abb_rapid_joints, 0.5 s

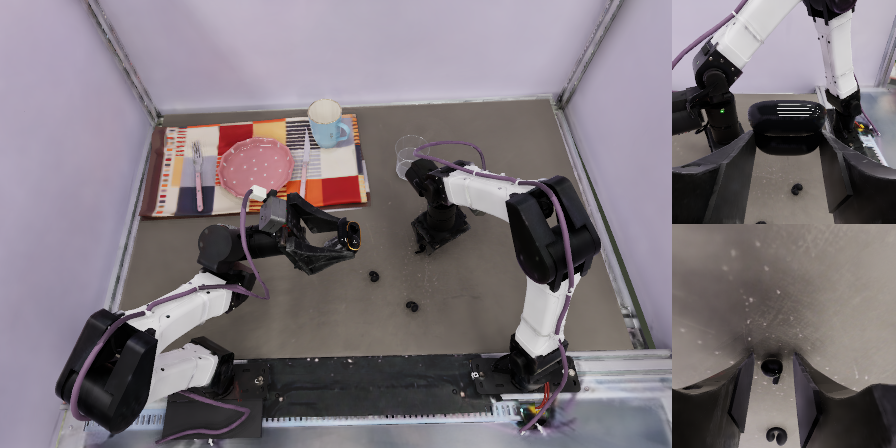R joints 27 108 70 -51 10 88, 296 -148 14, 7 -14 -99, -88 -48 1, 34. L joints -29 65 23 71 58 -26, 173 38 288, 0 -97 25, -100 1 1, 54. Camera -179 29 951, 50 3 -87, -1 -100 -5
T_ROB_R: MoveAbsJ [26.7,108.1,69.8,-50.6,10.0,88.2], vmax, fine, tool0;
T_ROB_R: g_MoveTo 34.1;
T_ROB_L: MoveAbsJ [-29.2,65.0,23.2,71.2,58.4,-25.9], vmax, fine, tool0;
T_ROB_L: g_MoveTo 53.7;

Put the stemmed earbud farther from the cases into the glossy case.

T_ROB_R: MoveAbsJ [27.5,108.8,70.6,-51.3,10.1,88.5], vmax, fine, tool0;
T_ROB_R: g_MoveTo 34.9;
T_ROB_L: g_MoveTo 12.9;
